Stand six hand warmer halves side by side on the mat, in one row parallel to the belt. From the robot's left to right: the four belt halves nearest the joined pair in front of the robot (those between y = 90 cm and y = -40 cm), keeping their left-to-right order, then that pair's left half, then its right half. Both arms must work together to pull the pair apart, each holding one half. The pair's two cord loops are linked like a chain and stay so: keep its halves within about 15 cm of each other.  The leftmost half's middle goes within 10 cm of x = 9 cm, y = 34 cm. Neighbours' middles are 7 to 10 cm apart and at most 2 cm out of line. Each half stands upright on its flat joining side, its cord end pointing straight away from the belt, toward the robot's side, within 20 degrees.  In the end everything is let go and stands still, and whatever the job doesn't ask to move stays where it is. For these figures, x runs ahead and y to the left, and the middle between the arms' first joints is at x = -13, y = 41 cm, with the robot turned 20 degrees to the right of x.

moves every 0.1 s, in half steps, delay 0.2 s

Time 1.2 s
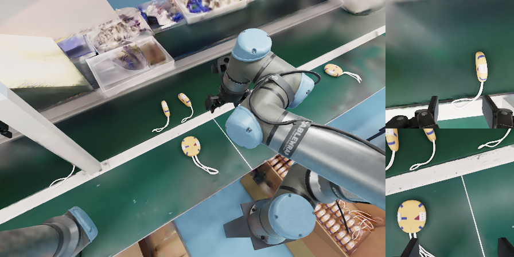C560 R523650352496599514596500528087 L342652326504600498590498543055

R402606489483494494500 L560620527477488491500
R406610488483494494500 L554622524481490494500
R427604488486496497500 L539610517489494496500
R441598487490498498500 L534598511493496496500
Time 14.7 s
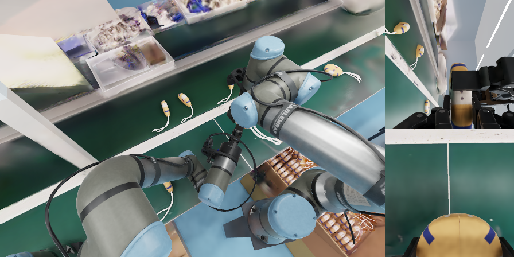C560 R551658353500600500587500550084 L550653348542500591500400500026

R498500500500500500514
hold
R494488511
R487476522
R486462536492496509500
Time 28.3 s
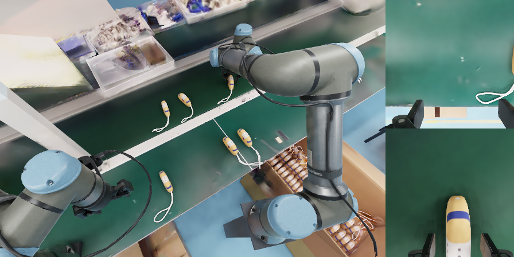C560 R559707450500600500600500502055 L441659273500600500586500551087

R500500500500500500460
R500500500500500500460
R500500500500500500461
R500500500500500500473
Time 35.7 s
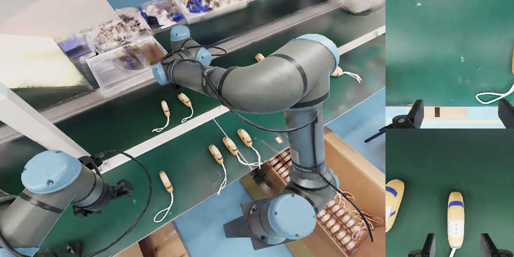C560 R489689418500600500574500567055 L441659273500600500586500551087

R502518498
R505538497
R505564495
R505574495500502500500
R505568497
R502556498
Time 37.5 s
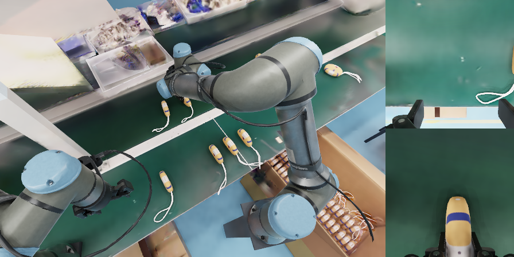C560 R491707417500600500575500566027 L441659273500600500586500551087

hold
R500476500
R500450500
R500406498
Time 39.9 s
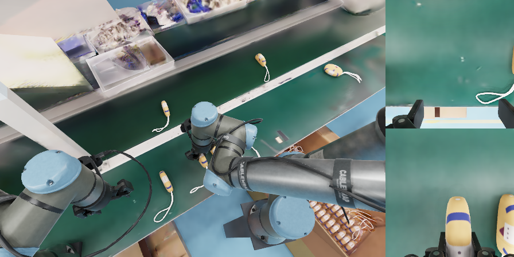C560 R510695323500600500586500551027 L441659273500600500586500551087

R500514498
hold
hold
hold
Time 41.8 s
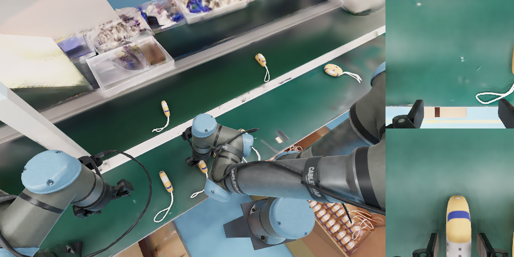C560 R510702322500600500587500550048 L441659273500600500586500551087

R500454500
R494416507
R491398512
R472404545500502502507
R458430573500504502507
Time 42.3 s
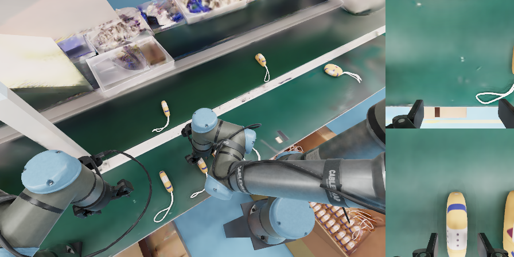C560 R509687324500600500587500550048 L441659273500600500586500551087

R438468607500506500507
R431488620500506500500
R427502630500508498500
R427502630500508500500
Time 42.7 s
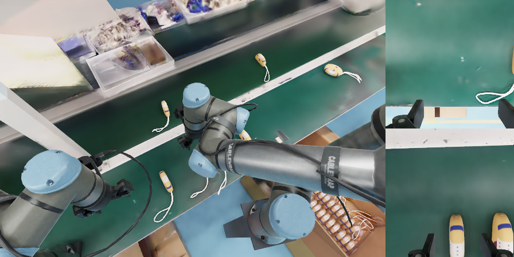C560 R498681343500600500588500547055 L441659273500600500586500551087

R427502630500508500500
R427504632500506500500
R427508630500506500500
R427514630500506500500
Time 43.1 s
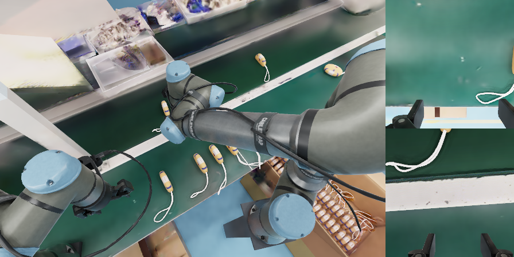C560 R487681364500600500590500543055 L441659273500600500586500551087

R430522628500508500500
R428526626500508498500
R435528613500506498500
R443528602500506500500
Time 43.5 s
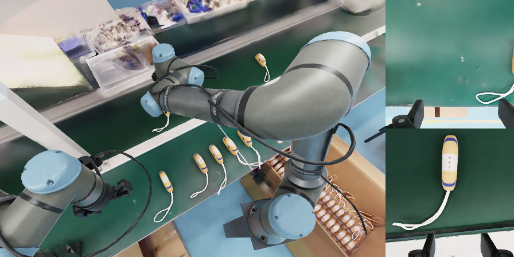C560 R473684387500600500592500539055 L441659273500600500586500551087

R462526574
R472520555
R487510524
R496504511
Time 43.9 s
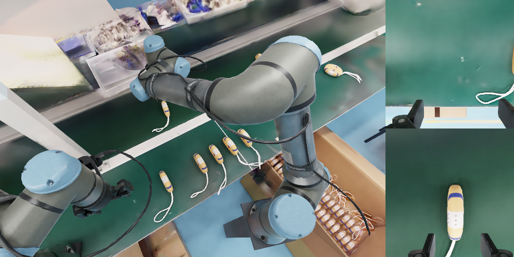C560 R464689403500600500593500537055 L441659273500600500586500551087

hold
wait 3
R502518498
R503536495
R504562493500502500500
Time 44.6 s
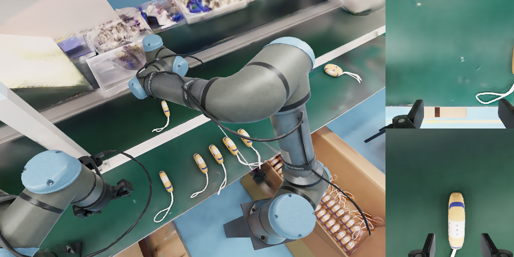C560 R464689403500600500593500536055 L441659273500600500586500551087

R504574493
R501570494
R501556496
R500540498
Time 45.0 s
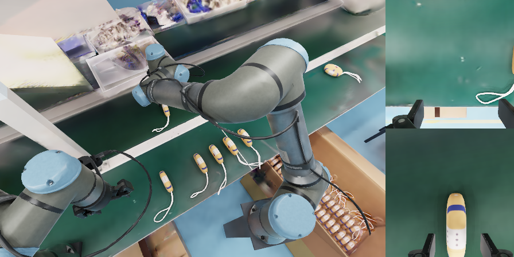C560 R465702402500600500593500536055 L441659273500600500586500551087

R500532498
R498518500
R498510500
R498502500500500500460
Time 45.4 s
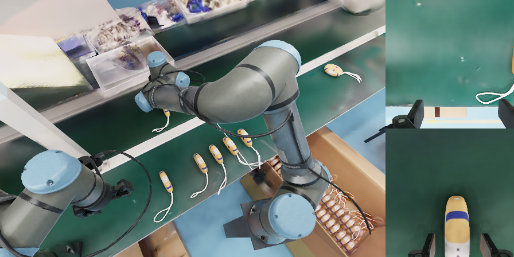C560 R465707402500600500593500536055 L441659273500600500586500551087

R498500500500500500460
R498500500500500500460
R498500500500500500460
R500500500500500500473
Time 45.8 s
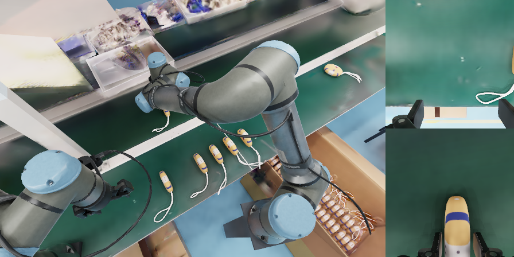C560 R465707402500600500593500536027 L441659273500600500586500551087

R500500500500500500473
R500500500500500500473
R500476500
R500452500
R501408496
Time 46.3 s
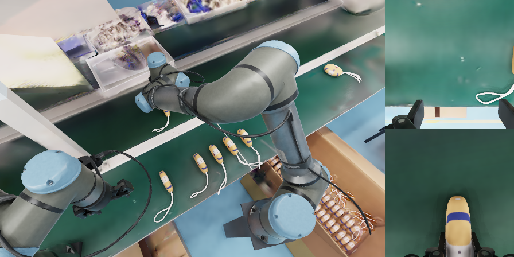C560 R465707402500600500593500536027 L441659273500600500586500551087

R501382494
R510378461
R519390432500498500490
R534430389500494500490
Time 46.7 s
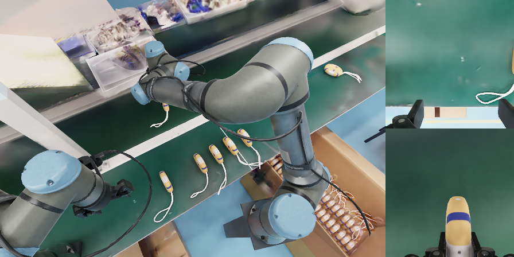C560 R466686398500600500593500536027 L441659273500600500586500551087

R540460371500492500490
R545490354500492500490
R543492356500492500490
R543496354502492500490
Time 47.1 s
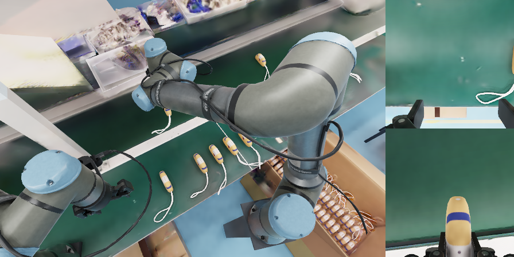C560 R473680375501600500592500540027 L441659273500600500586500551087

R543496356502492500490
R543498356502494500490
R543498356500492502490
R543498354500492502490
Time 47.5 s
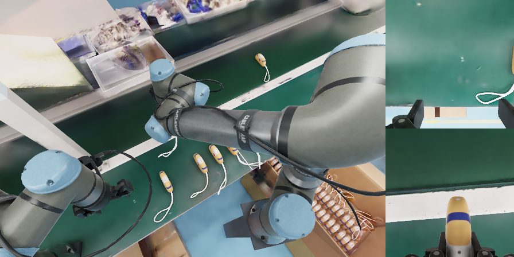C560 R480679351501600500590499544027 L441659273500600500586500551087

R543498356500492502490
R541518366500494500490
R537538377500494500490
R527570414
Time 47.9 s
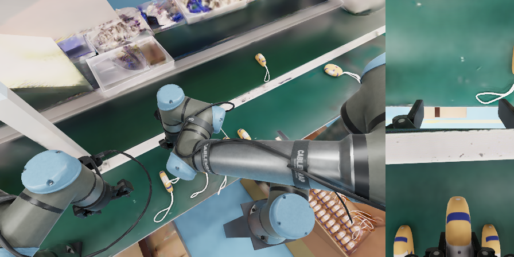C560 R488680325500600500588500548027 L441659273500600500586500551087

R516586442
R509582477
R504562489
R502530498
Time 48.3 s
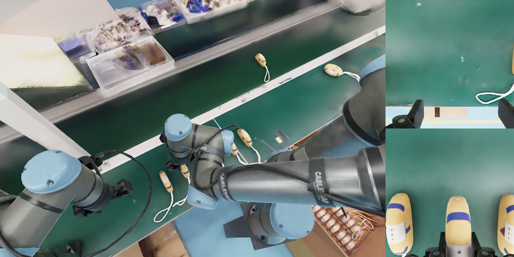C560 R492695312500600500587500550027 L441659273500600500586500551087

R502514498
hold
hold
hold
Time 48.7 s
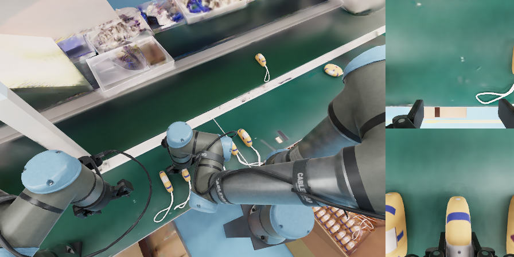C560 R492698312500600500587500549027 L441659273500600500586500551087

hold
R500510500
R500520500
R500526500
R502522500
R500512500
R500506500
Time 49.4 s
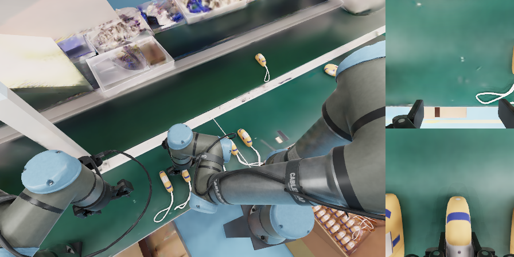C560 R492702312500600500587500549027 L441659273500600500586500551087

R500500500500498500521
R500500500500498500521
R500498500500498500521
R500500500500500500515
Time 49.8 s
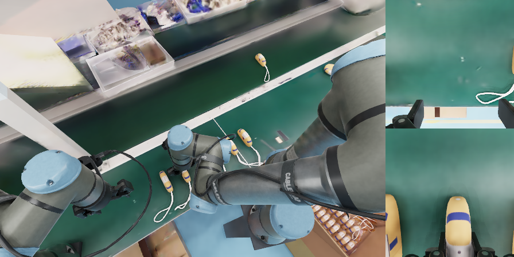C560 R492702312500600500587500550039 L441659273500600500586500551087

hold
hold
hold
hold
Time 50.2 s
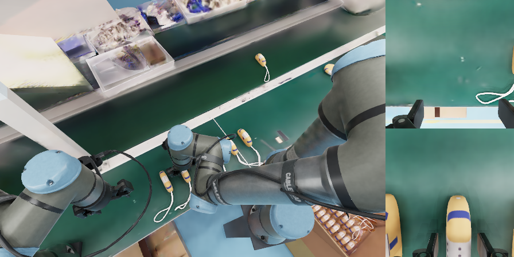C560 R492702312500600500587500550048 L441659273500600500586500551087

R500480500
R500460500
R500428500500500500539
R500410500500500500539
R498388500500500500539
R498378500500500500527
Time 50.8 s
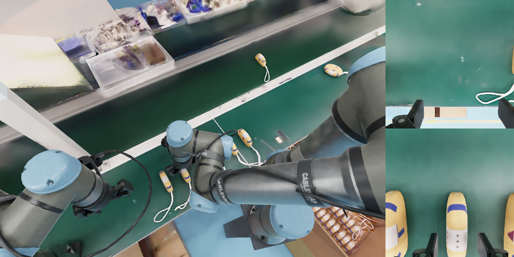C560 R492689312500600500587500550067 L441659273500600500586500551087

R500386500500500500514
R500400500
R500430500
R500448502
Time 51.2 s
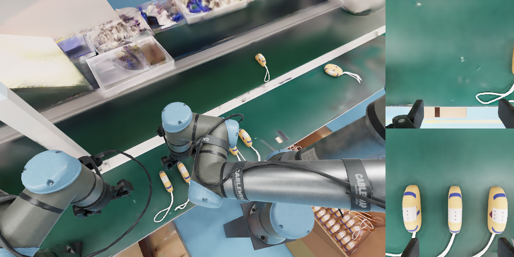C560 R492669312501600500587500550087 L441659273500600500586500551087

R500476500
R500488500
hold
hold
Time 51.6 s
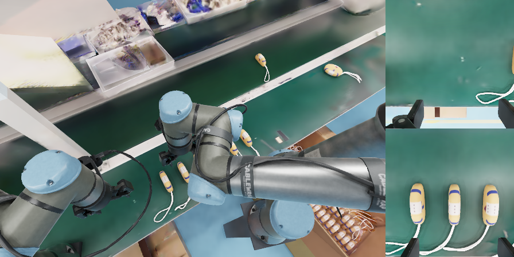C560 R492665312501600500587500550087 L441659273500600500586500551087

hold
hold
hold
hold
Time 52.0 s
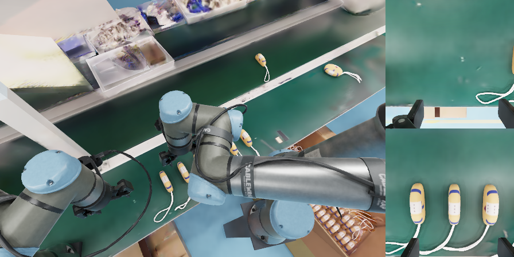C560 R492665312501600500587500550087 L441659273500600500586500551087

hold
hold
hold
hold
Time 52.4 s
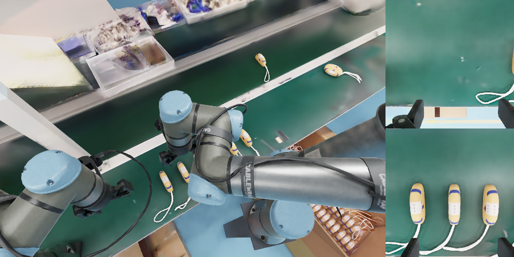C560 R492665312500600500587500550087 L441659273500600500586500551087

hold
hold
hold
hold
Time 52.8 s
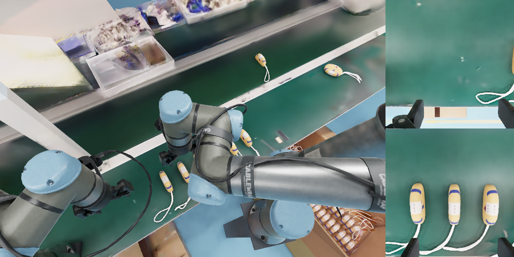C560 R492665312500600500587500550087 L441659273500600500586500551087

done
